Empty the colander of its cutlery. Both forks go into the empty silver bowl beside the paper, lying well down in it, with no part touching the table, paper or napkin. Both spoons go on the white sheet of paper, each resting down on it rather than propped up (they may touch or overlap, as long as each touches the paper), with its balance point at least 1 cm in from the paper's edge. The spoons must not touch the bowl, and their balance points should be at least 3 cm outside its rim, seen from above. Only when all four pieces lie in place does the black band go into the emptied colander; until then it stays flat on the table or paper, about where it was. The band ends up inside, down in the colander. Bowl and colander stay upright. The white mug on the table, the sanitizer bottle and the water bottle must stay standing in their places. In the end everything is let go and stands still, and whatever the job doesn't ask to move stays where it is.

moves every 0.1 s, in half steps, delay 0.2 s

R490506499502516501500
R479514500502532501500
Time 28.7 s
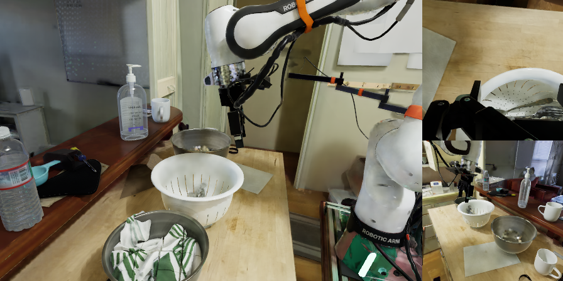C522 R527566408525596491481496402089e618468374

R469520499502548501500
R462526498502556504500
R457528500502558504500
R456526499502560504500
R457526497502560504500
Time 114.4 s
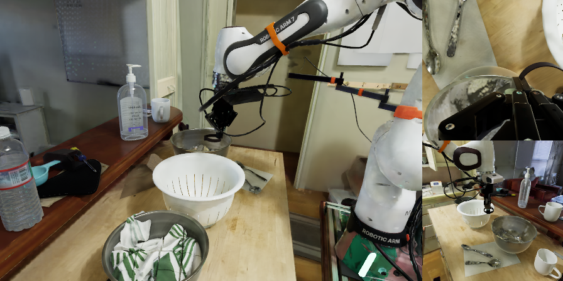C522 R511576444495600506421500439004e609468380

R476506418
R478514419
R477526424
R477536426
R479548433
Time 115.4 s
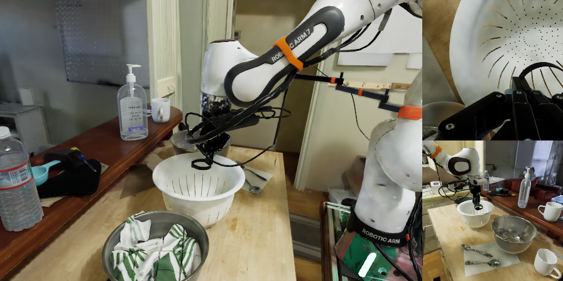C522 R504587415495600507421500439004e608468376

R478592470
R478594470
R479590476
R480582483
R482570490
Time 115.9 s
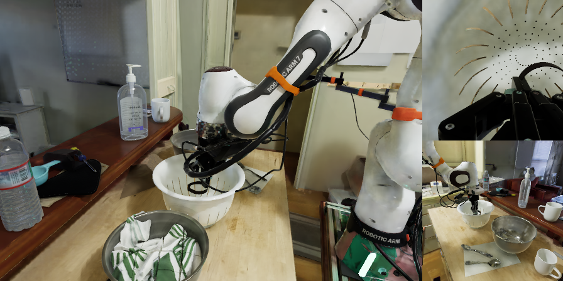C522 R502603408494600507421500439004e598469379

R486548498
R489540501
R489532504
R489530504
R490530505
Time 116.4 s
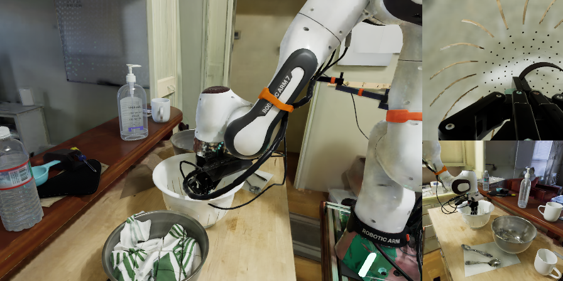C522 R501614405495600507421500439004e589472382

R490530505
R492528506
R492528506
R491526508
R492520509
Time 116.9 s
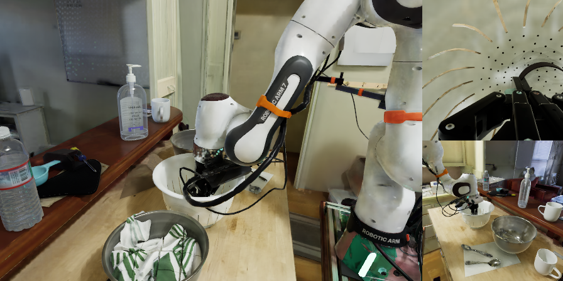C522 R500618405495600507421500438004e586473383

R492514509
R491510511500504500519
R491506511500504500519
R492506512500504500517
R492506512500504500509
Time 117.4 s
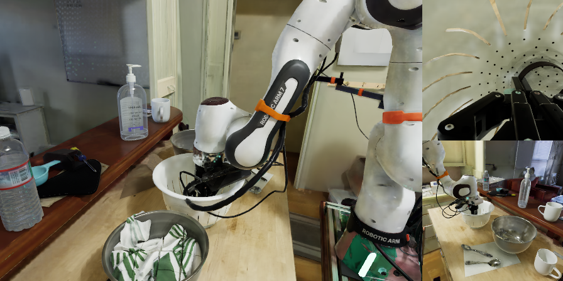C522 R500620404494600507421500438010e585474384

R494506510
R492504506
R492502503
R494502500
hold
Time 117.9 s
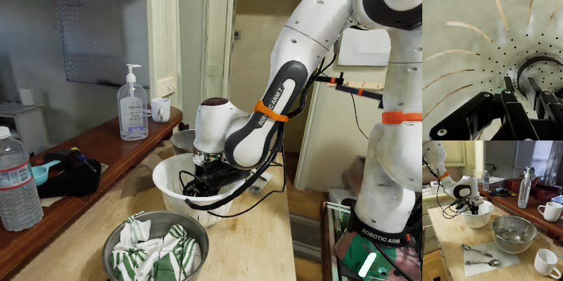C522 R500620406494600507420500440023e584474384

hold
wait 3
R502480501
R502462501
R501430498
R505402497
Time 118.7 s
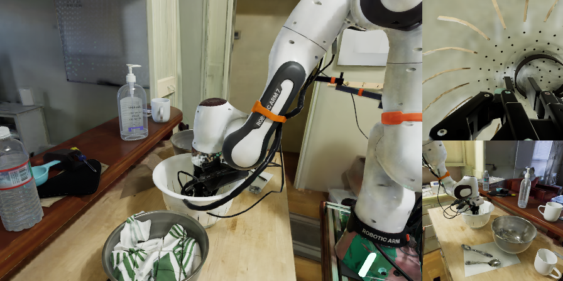C522 R498620406494600507420499440023e585474384

R505374491500498497540
R508356485498498499540
R509348481497496497540
R510348480496496499540
R510350480496496499540
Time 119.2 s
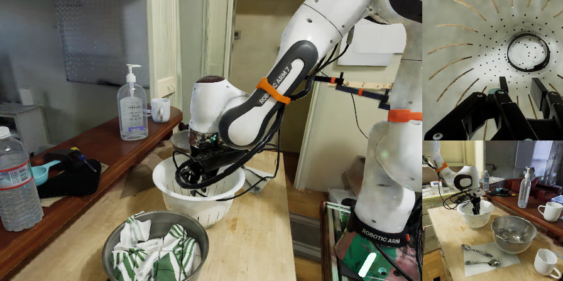C522 R496604407494599509419500441039e593471380

R508354478494496498537
R510398480494496498528
R511440481494496498519
R513478482494494498510
R512496484494494495500
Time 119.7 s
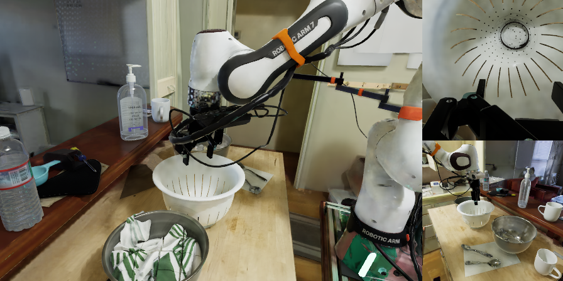C522 R495579406493599510419500441083e607468375

R512500484494494495500
R509500484493496496500
R506498487494496498500
R505496494
R503496500
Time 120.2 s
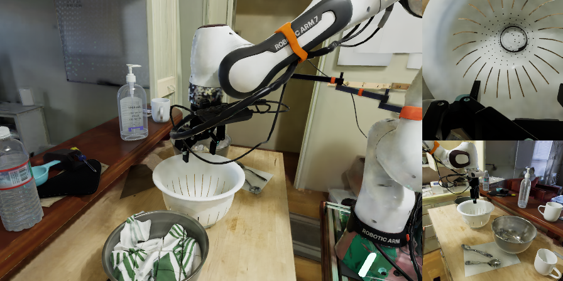C522 R497578405494600508420500440089e609468375

R502496504
R502496504
R502498504
hold
hold
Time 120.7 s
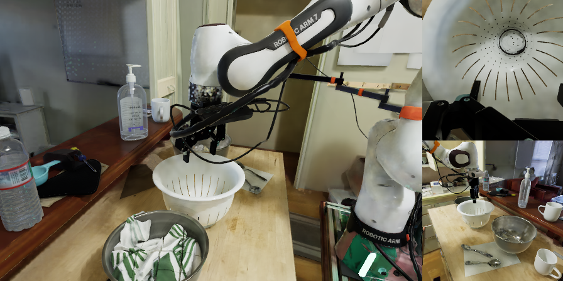C522 R497577404495600507420500439089e609468375

hold
hold
hold
hold
hold
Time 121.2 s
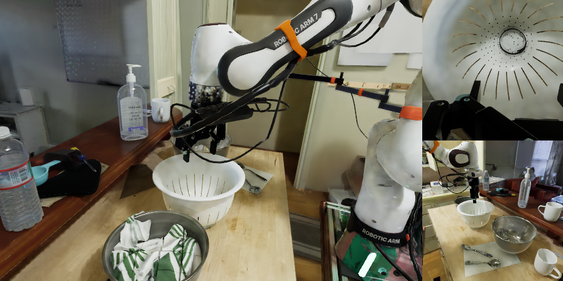C522 R497577404495600507420500439089e609468375

hold
hold
hold
hold
hold
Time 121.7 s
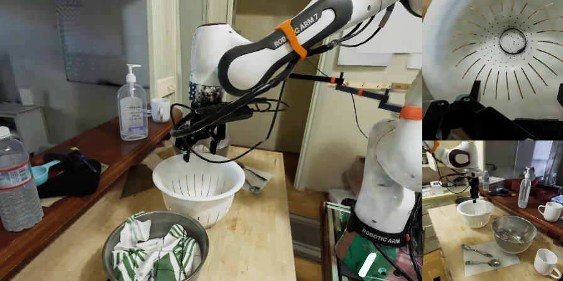C522 R497577404495600507420500439089e609468375

hold
hold
hold
hold
hold
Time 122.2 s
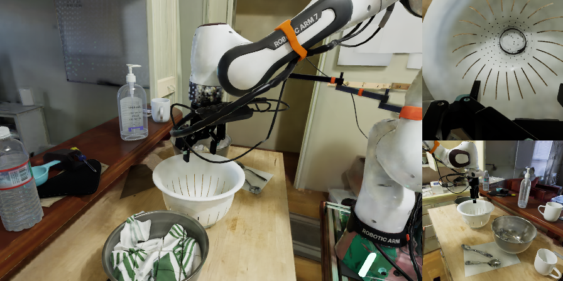C522 R497577404495600507420500439089e609468375

done
